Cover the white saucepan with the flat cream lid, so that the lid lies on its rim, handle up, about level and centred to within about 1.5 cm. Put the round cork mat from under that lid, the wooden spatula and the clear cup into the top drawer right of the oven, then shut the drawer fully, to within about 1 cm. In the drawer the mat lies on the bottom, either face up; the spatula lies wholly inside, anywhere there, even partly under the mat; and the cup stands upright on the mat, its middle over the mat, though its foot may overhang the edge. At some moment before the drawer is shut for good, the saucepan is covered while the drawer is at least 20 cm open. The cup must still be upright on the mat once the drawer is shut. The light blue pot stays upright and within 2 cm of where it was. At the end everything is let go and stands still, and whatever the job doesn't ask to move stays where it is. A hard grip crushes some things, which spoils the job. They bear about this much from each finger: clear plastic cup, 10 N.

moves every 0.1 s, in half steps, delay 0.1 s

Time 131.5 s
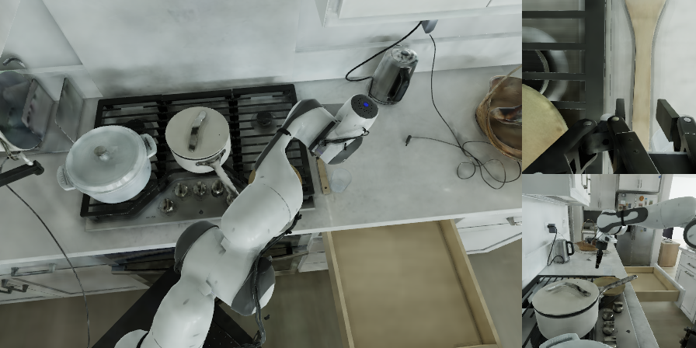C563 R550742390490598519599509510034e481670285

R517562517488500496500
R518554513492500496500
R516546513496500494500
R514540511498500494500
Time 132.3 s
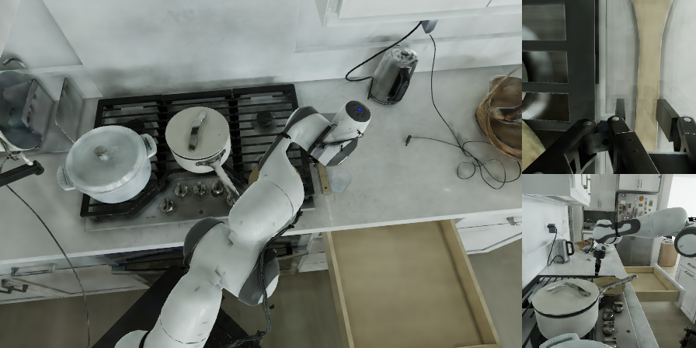C563 R550756391489599512599510509034e483678290

R514526513502500492500
R514526511500500494500
R512526510500500494500
R512522510500500494500
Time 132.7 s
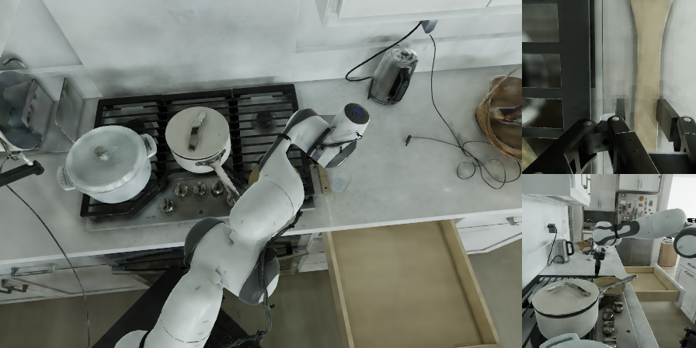C563 R551759391489599512599510509034e483678290

R512516510502500494500
R512516510502500494500
R512516510502500494500
R510516510500500494500
R510514510500500494500
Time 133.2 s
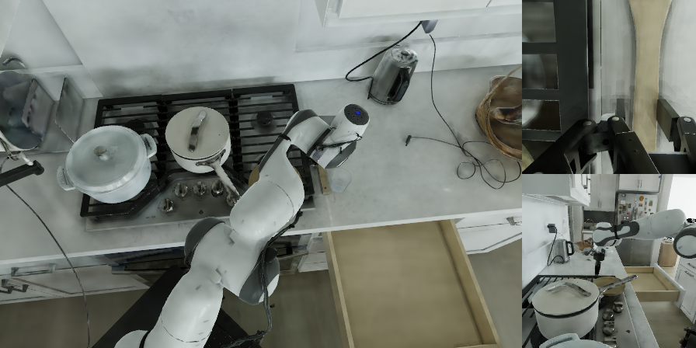C563 R551760391489599513599510508034e483679291

R508510510
R506504508
R504504506
R504504504
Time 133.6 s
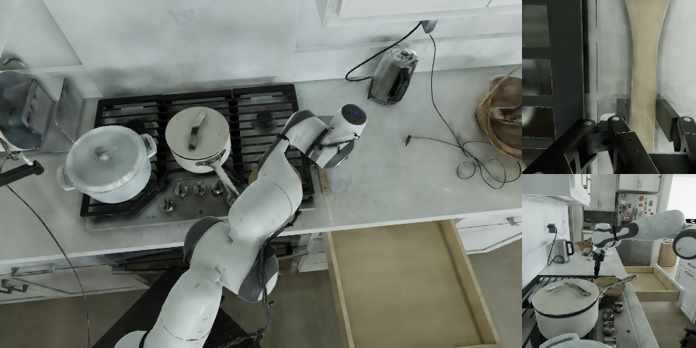C563 R551761392491599513599507509034e483679291

R504504502
R504504502
R502502502500500500466
R500502502500500500466
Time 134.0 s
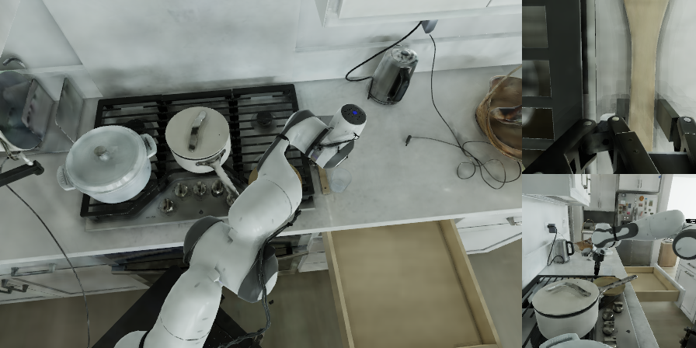C563 R552761392492599513599507508032e483679291

R498502502500500500469
R496502502500500502477
R496502502500500502477
R496502502500500502477
R496502502
R496502502
R496502502
R496502502
R494502500
R494502500
R494502500
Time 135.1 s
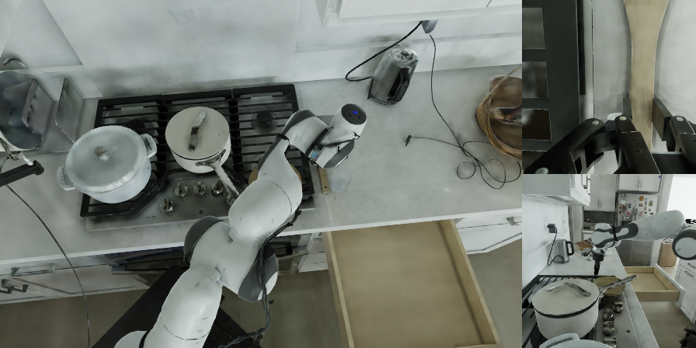C563 R552761392492599513599506508023e483679292

R494490500
R494476500500504502490
R494464500500514502490
R494450498500522502490
R494428494500526500490
R494410488500524500490
R495380480500518502490
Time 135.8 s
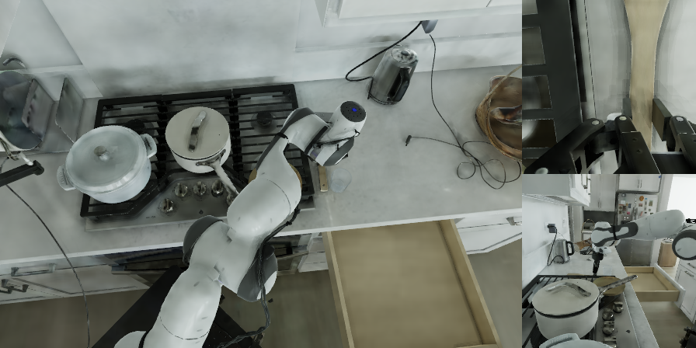C563 R552758394494599514600506499023e482679291

R495358472500510502490
R502356444
R509366418
R512406396
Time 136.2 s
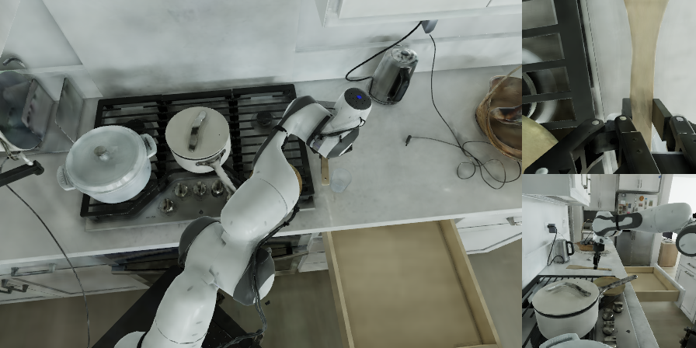C563 R553742391495599514600506494023e481674289

R511442380500498504490
R507470372498494504490
R498482394500494504490
R496484398502492502490
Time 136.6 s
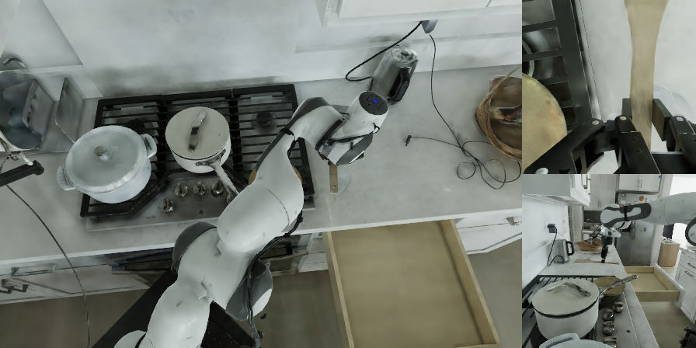C563 R557734378494599513599507492023e480666282

R496484398502492500490
R498482390502492498490
R498480406504494498490
R498480402504494498490
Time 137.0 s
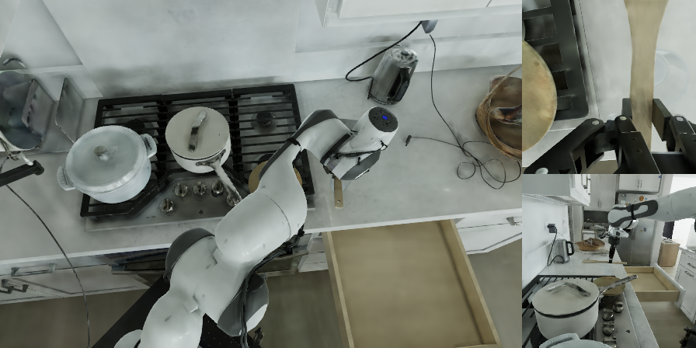C563 R559735367493599513599508493023e478660276

R498480396504492498490
R500482388504492498490
R498484404502492496490
R498482402502492496490
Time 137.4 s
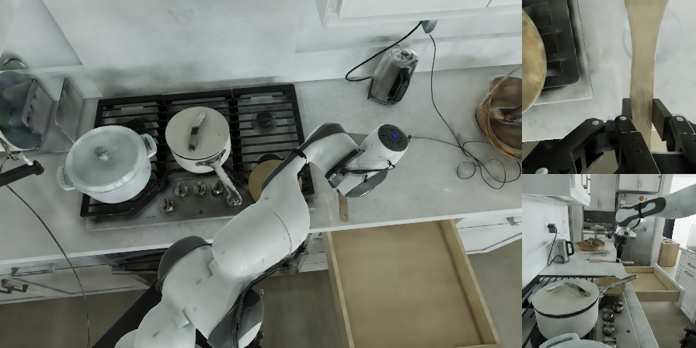C563 R562734355492599513599509494023e476655270

R498484400502492496490
R500484390502492496490
R498484406502492496490
R500484404502492496490
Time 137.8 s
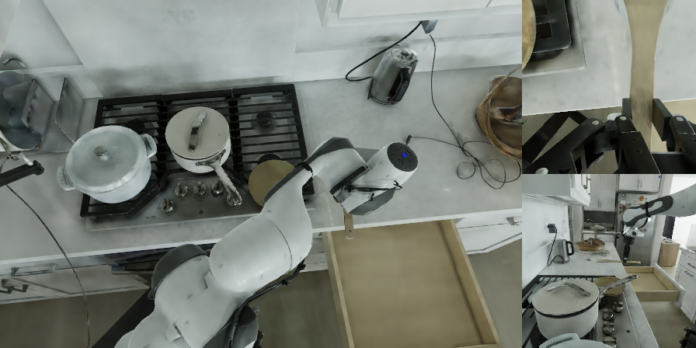C563 R564734343492599513599509495023e474651265

R500484400502492496490
R502484392502490494490
R498484408502492494490
R498484406502492494490
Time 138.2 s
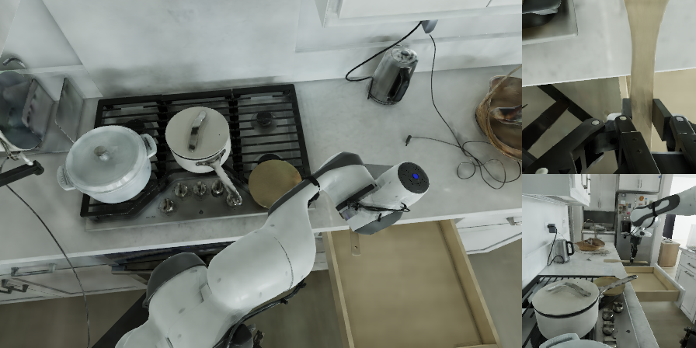C563 R567734331492599513600509496023e473648259

R496484404502492496490
R500486394502490496490
R497486410502490496490
R498486406502492496490
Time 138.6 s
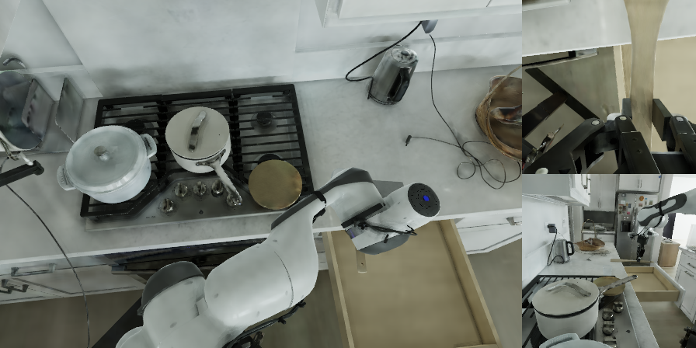C563 R569734319491599513600509497023e471646255

R498486404502492494490
R500488396502490494490
R495488412502490494490
R495486410502492496490
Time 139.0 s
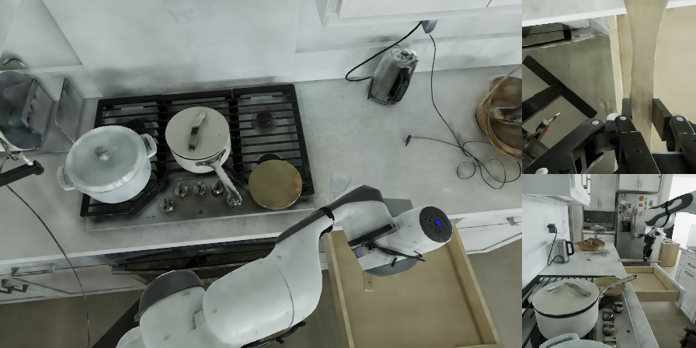C563 R572734307491599513600509498023e470645251

R498486408502492496490
R500488398502490496490
R495488414500490496490
R495492410500490496490
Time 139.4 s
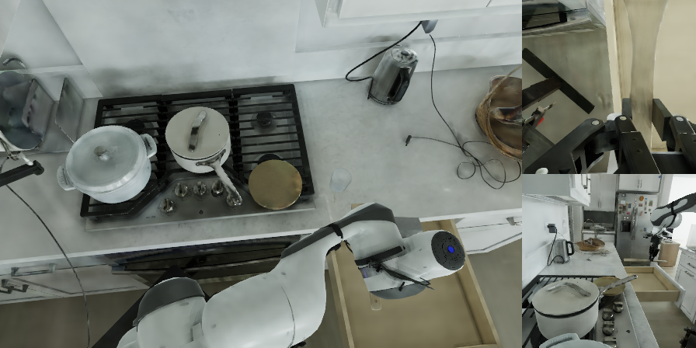C563 R574734295491599514600509499023e469644247

R496494408500490496490
R498496400500490496490
R493494416502492496490
R495518432502492496490
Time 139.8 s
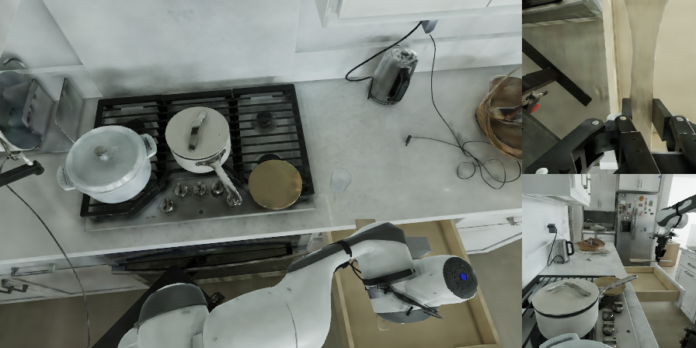C563 R577735283492599513600508500023e469643245

R498542446502490496490
R502564454502490496490
R505582468502490498490
R509592484502490498490
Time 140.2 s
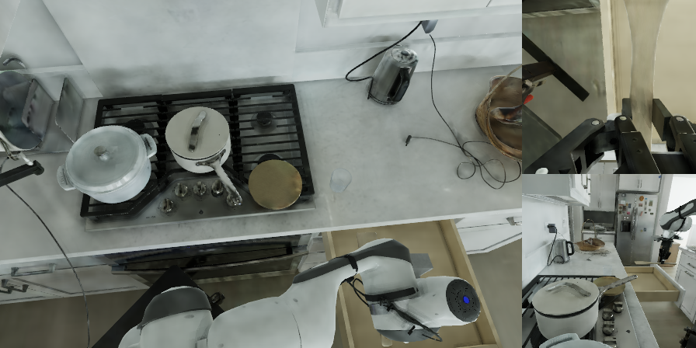C563 R578741276492599513600508502023e471644244

R510596498502492498490
R508572502502492496490
R508570506504492496490
R508570508504492496490
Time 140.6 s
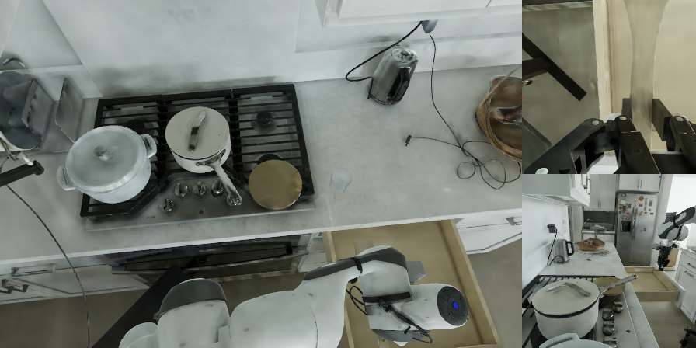C563 R580755275491599512600508504023e476647248

R508578512504492496490
R504564508504492498490
R504568508504492498490
R506572506504492498490
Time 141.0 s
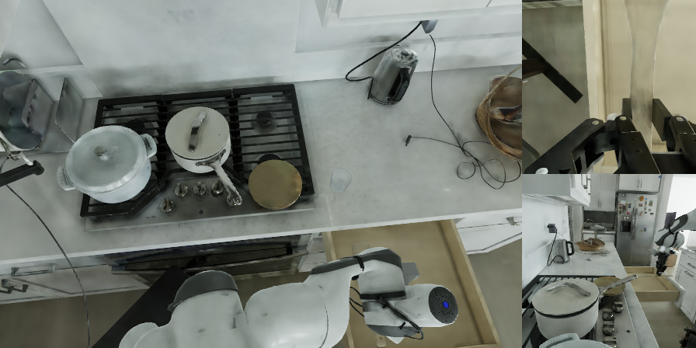C563 R582767276491599511600508505023e481650252

R508580508504492496490
R506564506504494496490
R502568506504494498490
R500570506504494498490
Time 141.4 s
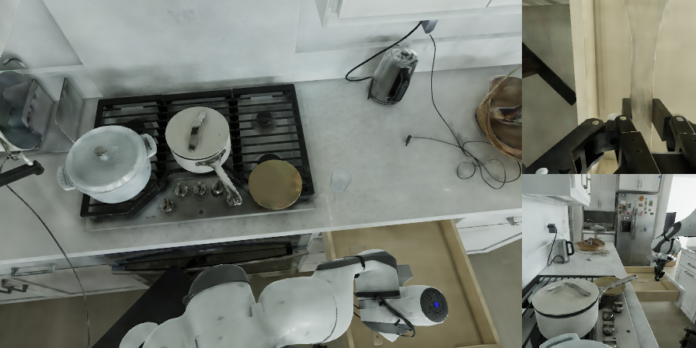C563 R583779277491599511599508506023e486655255

R502578506506494498490
R502562504506494496490
R502560504504494496490
R502552504504494496490
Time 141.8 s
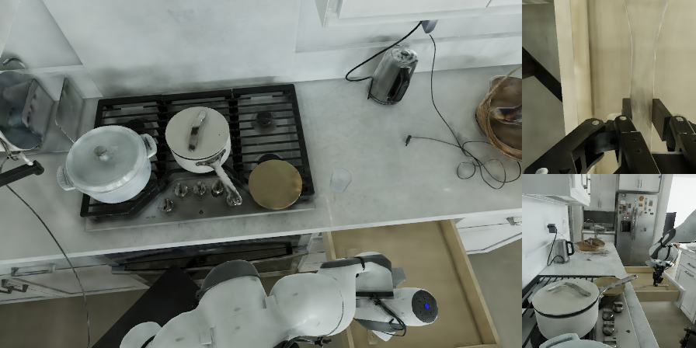C563 R583791277491599511599508506023e491659258

R500548508504494498490
R500542508506496498490
R502534506506496498490
R506524506506496496490
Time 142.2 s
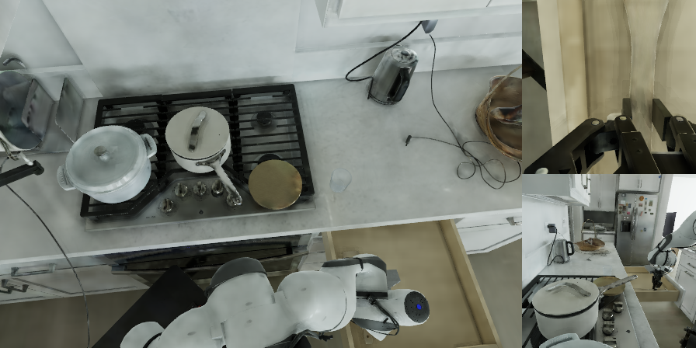C563 R582800278491599511599509506023e495663260

R506514504506494496490
R506508506506494496490
R506506506506494496490
R506506506504494496490
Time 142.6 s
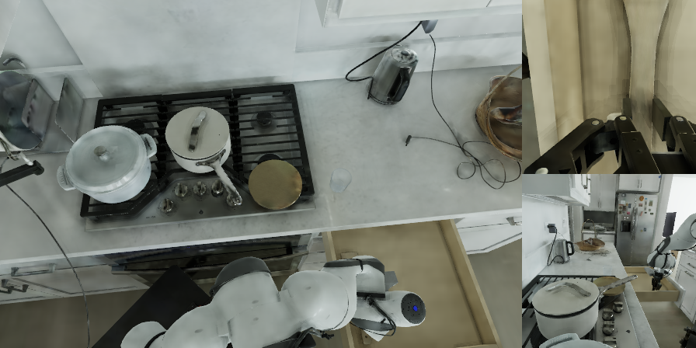C563 R582804278491599511599508506023e497666261

R504508506504494498490
R504506506504496498490
R504502506506496498490
R504498504506496496490
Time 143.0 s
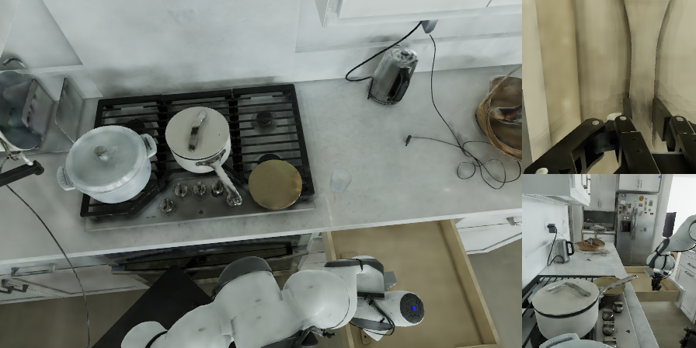C563 R583806278491599511599509506023e498667262

R504494504506494496490
R502492504504494496490
R502492504504494498490
R500492504504494498490
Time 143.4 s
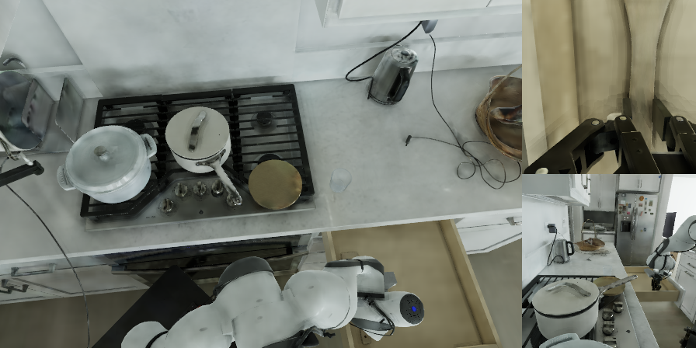C563 R583807278491599511599508506023e498667262

R500492502504496498490
R498492502
R496492502
R496492502
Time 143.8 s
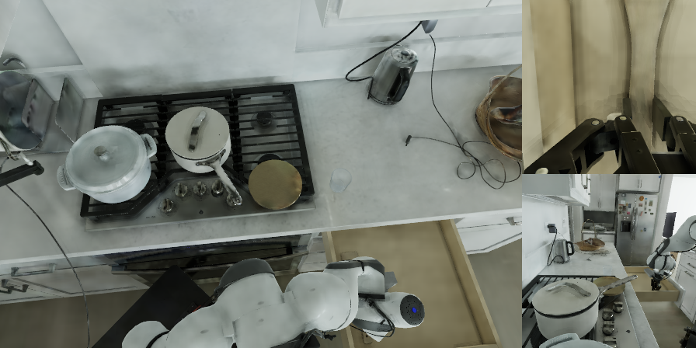C563 R584807278492599513599507508023e498667261

R494492502
R494492500
R494494498
R494496498
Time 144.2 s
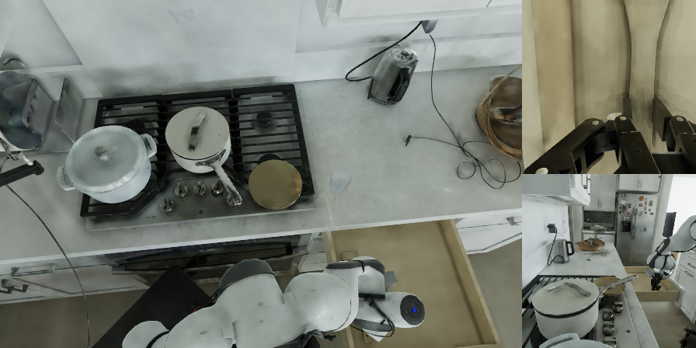C563 R584806279492599513599507509023e498667261

R494498498
R496500498
hold
hold
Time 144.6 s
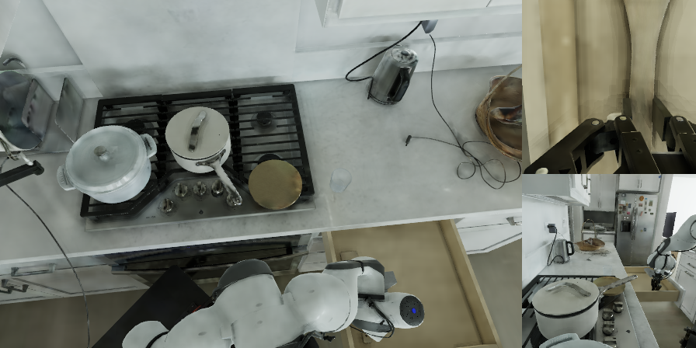C563 R583806279492599513599507509023e498666260

hold
hold
R502500500500500500520
R502500500500500500520
R502500500500500500520
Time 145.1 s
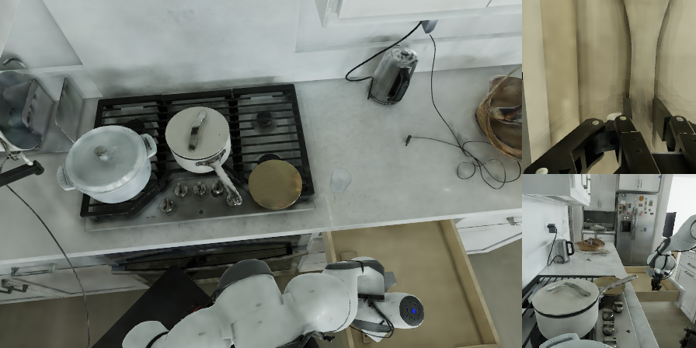C563 R583806278492599513599507509023e498666260

R502500500500500500513
hold
hold
hold
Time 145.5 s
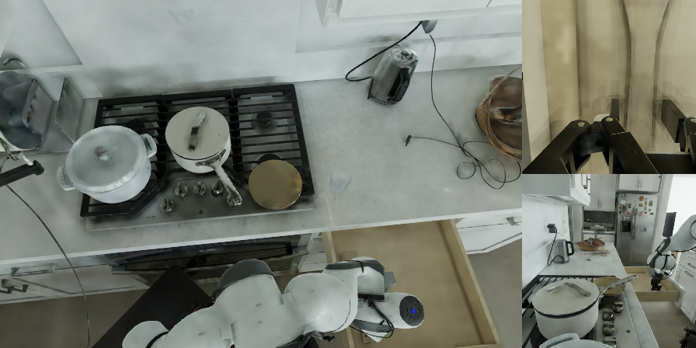C563 R583806278492599513599507509043e497666260

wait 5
R502466500
R502432500
R492398506504508506500
R478378509507516516500
R461372515511526526500
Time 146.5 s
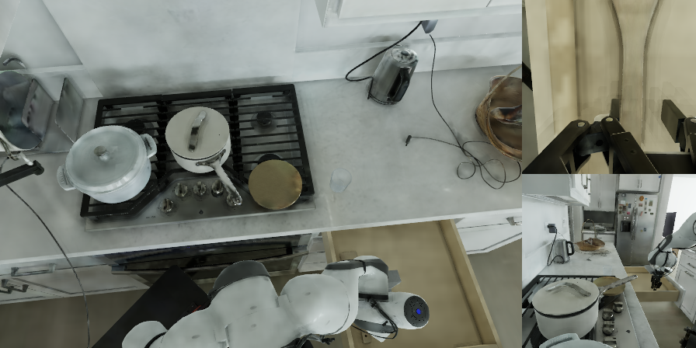C563 R584798280492598516600507507043e495663258

R455372518515532533500
R453378524517538535500
R453384528519540537500
R449392532519542539500
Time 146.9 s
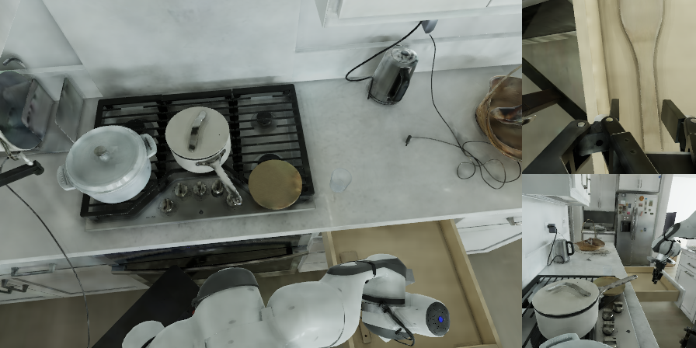C563 R579779283482595526598520495043e489656253

R445398534521542539500
R438408540521542539500
R432416543519542539500
R424430547519540539500
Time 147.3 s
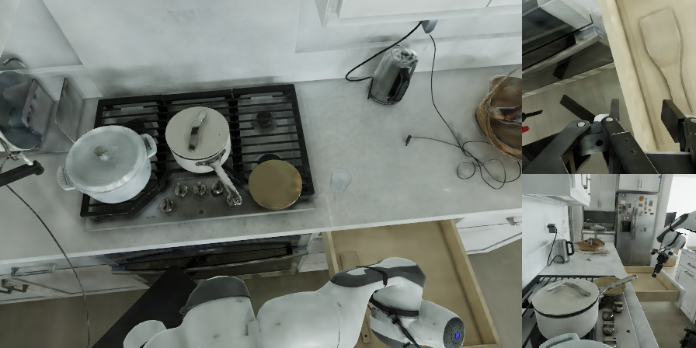C563 R572764289473587542591537480043e484651249

R416442549517540537500
R425460537513532531500
R420466539511530530500
R414468545513530531500
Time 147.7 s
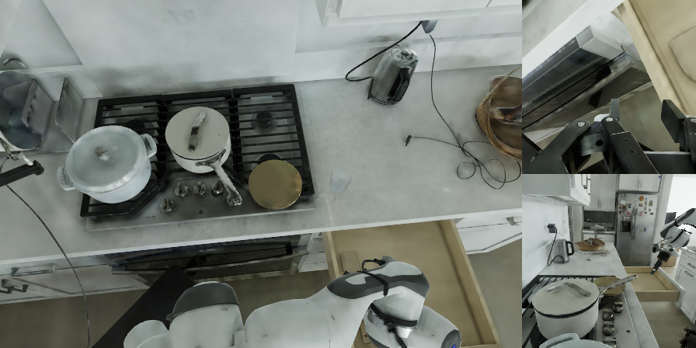C563 R564755296469578555580552470043e479648246

R418472543511528528500
R414472547511530530500
R410470549513530531500
R418472545511528528500
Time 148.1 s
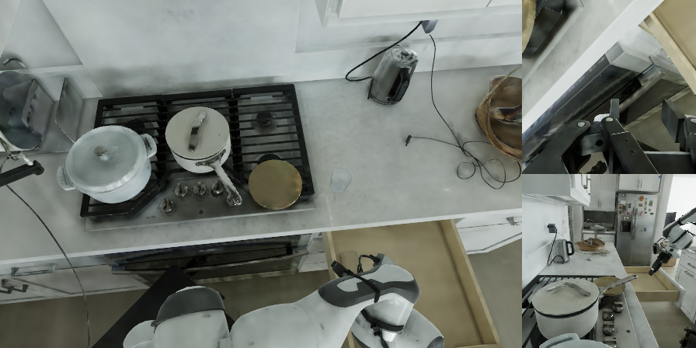C563 R555751302468570564569564465043e474645243

R416472545511530528500
R416470547511532528500
R424474543509530526500
R422476543509530526500
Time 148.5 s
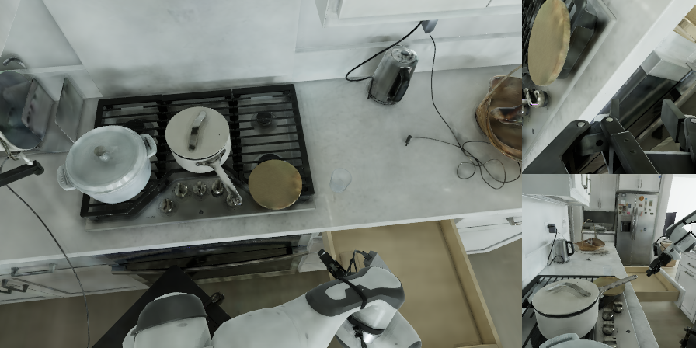C563 R546747309468561573557574464043e468642241

R420474547511532528500
R426478541509530526500
R424480543509530526500
R420478545509532528500
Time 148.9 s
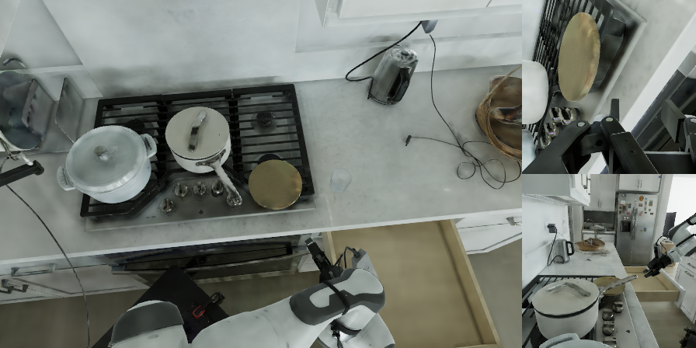C563 R535743317472550582541584464043e460640237

R430482541507530526500
R428488545509530526500
R432492545509530526500
R436496544507528526500
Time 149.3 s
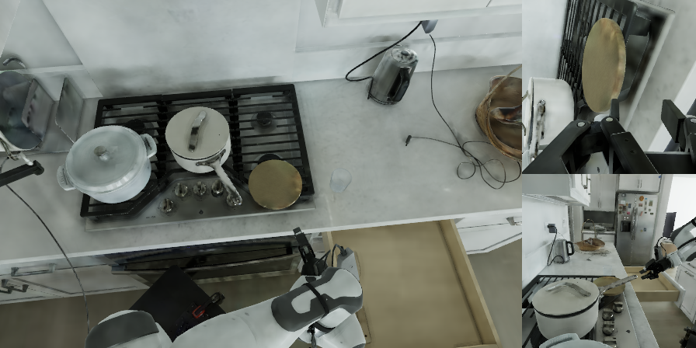C563 R526740324478540589527590466043e453638234

R453500528503520520500
R463502525501516518500
R473504523501516516500
R475506525501514516500
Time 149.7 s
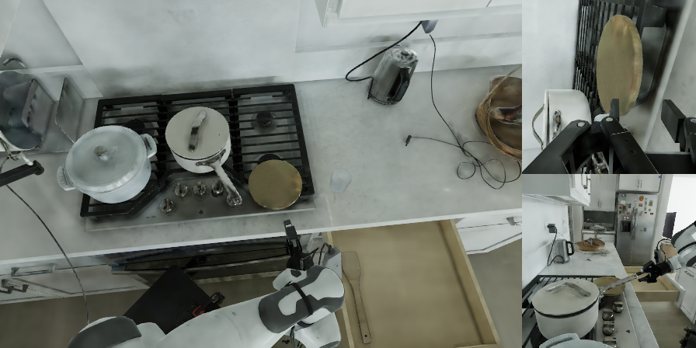C563 R519740330484534593516593468043e449638232

R475508523501512514500
R477508519499510514500
R481508515500510512500
R483508515500510510500
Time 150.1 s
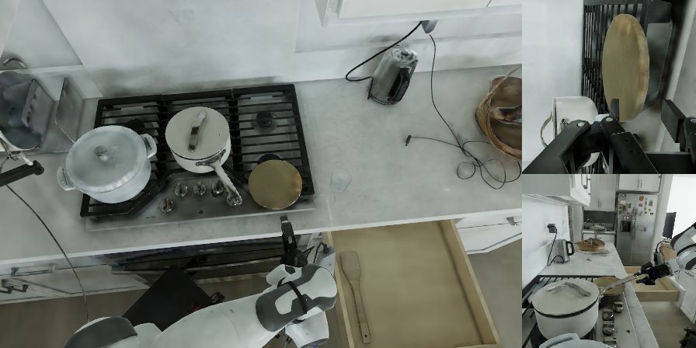C563 R516740333487531594509595470043e449638233

R483506515500508510500
R481506515500508508500
R486506509498506506500
R490506506498504504500
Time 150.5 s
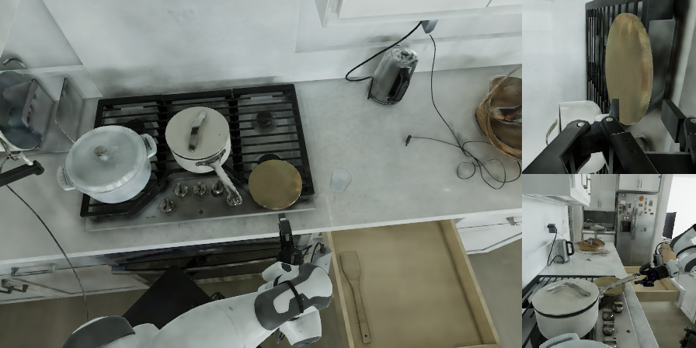C563 R515741336490529595505596472043e448638233

R492504502
R494502500
R494502500
R494502500
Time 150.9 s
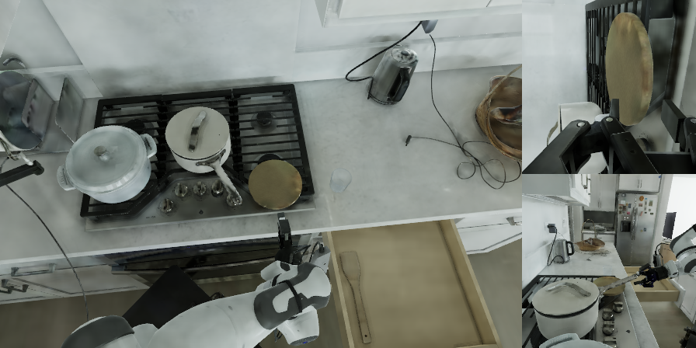C563 R514741336490528595504596472043e448638233

R494502500
R494500500
R496500500
hold
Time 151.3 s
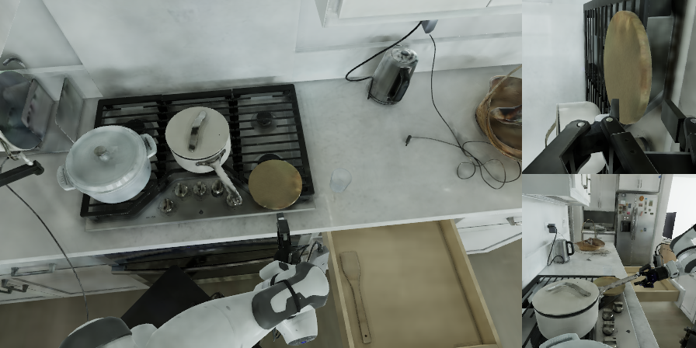C563 R514742336491529595504596471043e448638233

hold
hold
hold
hold
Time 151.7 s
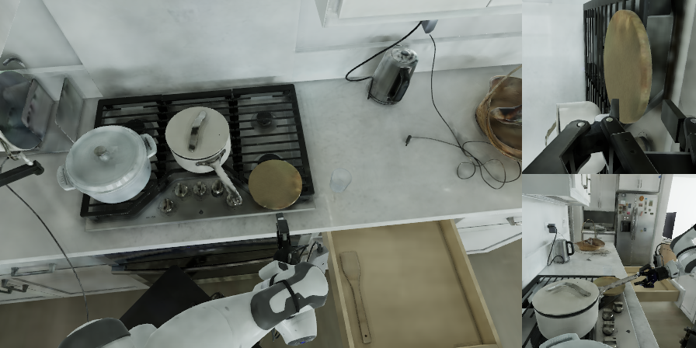C563 R513741336491529595503596471043e447638232

R499516526
R496528546
R496530546
R500538552
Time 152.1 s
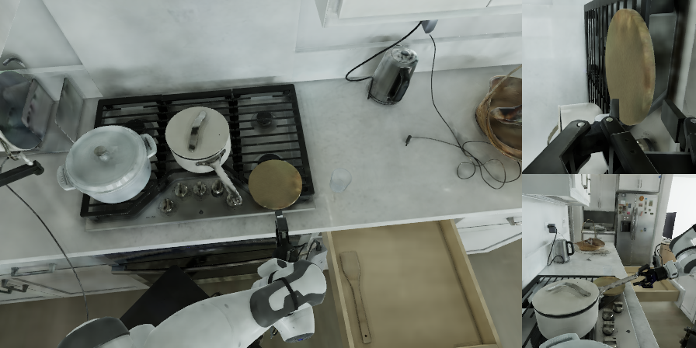C563 R512742338491529595501596471043e448638233

R508538552
R514532545
R514532545
R514528543
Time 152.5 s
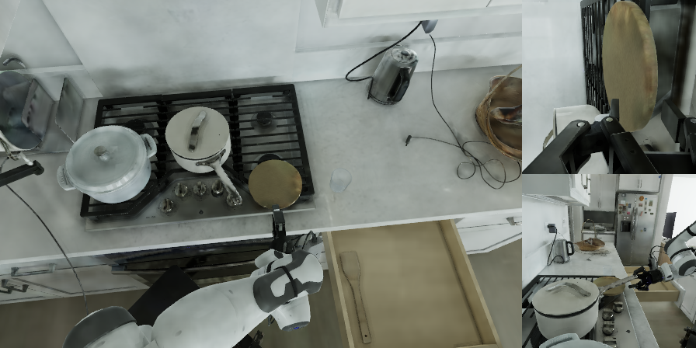C563 R510745344491529595500596471043e451638237

R514526541498498494500
R513522533498498494500
R513522529500498494500
R513520527500498494500
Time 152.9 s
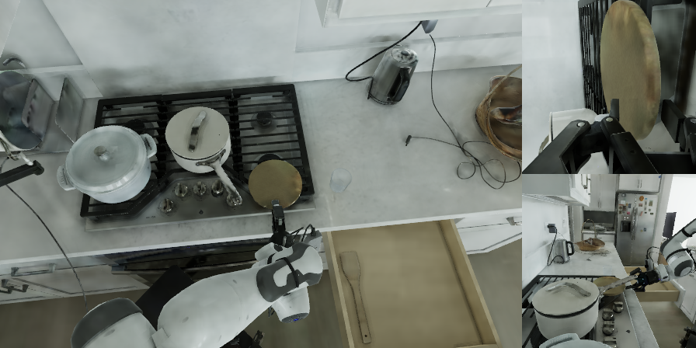C563 R510746349491530595500595470043e453639241

R513520527500498494500
R513520529500498494500
R513522529500498494500
R513520527500498494500
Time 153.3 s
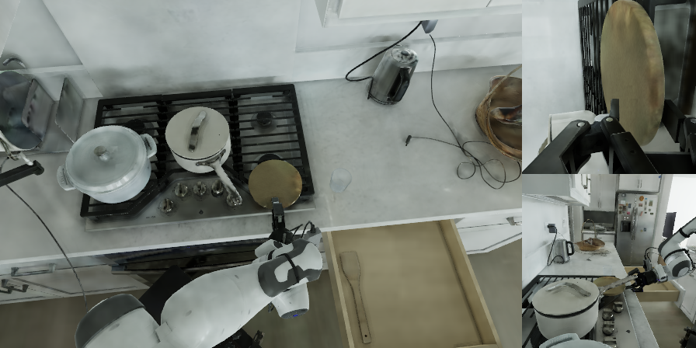C563 R510747351490529595500596471043e454639242

R513520521500498494500
R513518515500498494500
R514516511500498494500
R514514511500498494500
